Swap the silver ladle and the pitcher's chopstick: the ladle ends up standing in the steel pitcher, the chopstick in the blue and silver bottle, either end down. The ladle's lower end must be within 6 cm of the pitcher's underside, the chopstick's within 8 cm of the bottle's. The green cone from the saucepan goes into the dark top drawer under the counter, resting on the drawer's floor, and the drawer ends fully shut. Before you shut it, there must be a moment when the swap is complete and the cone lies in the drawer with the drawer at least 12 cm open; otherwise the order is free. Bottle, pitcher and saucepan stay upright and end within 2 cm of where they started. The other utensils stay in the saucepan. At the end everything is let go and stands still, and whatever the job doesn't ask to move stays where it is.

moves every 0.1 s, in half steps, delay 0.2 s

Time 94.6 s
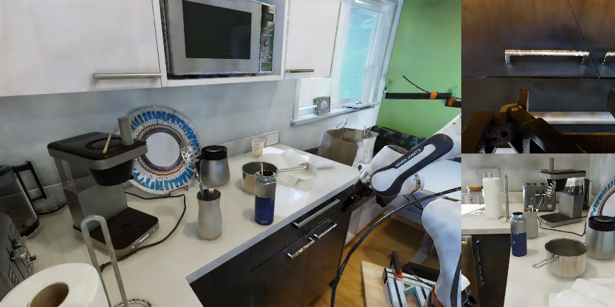C522 R629654456478593530418500442078e665519356

hold
hold
hold
hold
hold
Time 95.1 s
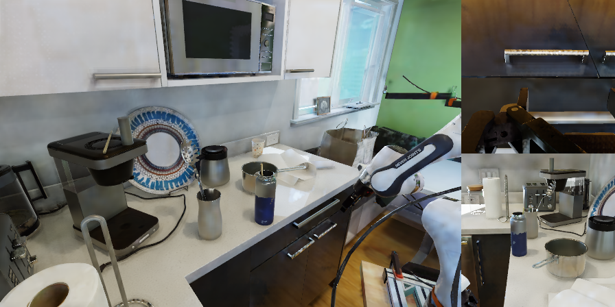C522 R629654456478593530418499442078e665519356

hold
hold
hold
hold
hold
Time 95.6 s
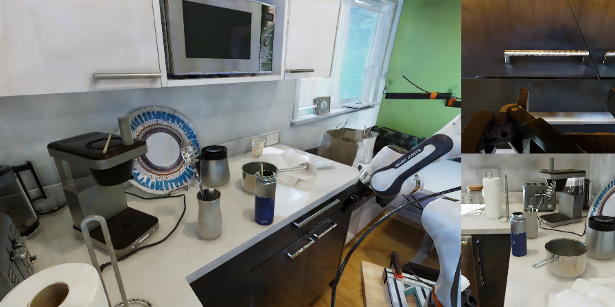C522 R629654456478593530418499442078e665519356

hold
hold
hold
hold
hold
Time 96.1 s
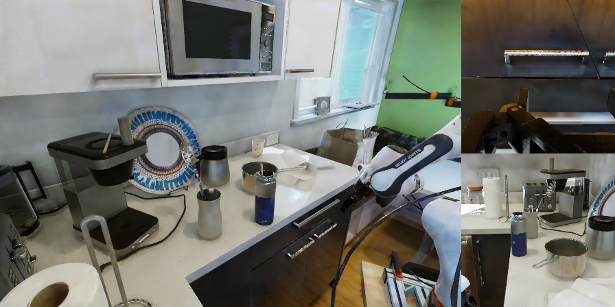C522 R629654456478593530418499442078e665519356

done
